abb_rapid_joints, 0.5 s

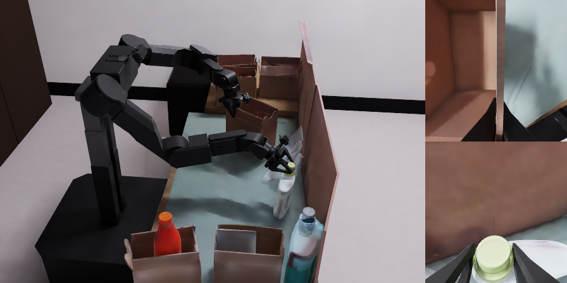R joints -45 -8 12 -50 1 -32 34, 702 -160 132, 85 -29 -45, -32 -95 1, 45. L joints 64 -41 -71 103 69 21 -82, 457 159 168, 18 -14 -97, -61 -80 0, 4. Camera 542 -1551 1193, -9 82 -56, 99 10 0
T_ROB_R: MoveAbsJ [-45.1,-7.5,11.8,-50.4,1.3,-32.3,34.0], vmax, fine, tool0;
T_ROB_R: g_MoveTo 45.3;
T_ROB_L: MoveAbsJ [63.7,-41.1,-71.5,103.3,69.3,21.0,-82.2], vmax, fine, tool0;
T_ROB_L: g_MoveTo 3.5;

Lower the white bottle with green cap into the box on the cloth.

T_ROB_R: MoveAbsJ [-47.9,6.0,14.9,-79.7,-11.9,-8.8,56.1], vmax, fine, tool0;
T_ROB_R: g_MoveTo 0.0;
T_ROB_L: MoveAbsJ [69.4,-29.0,-80.8,102.6,71.2,15.0,-78.8], vmax, fine, tool0;
T_ROB_L: g_MoveTo 0.0;
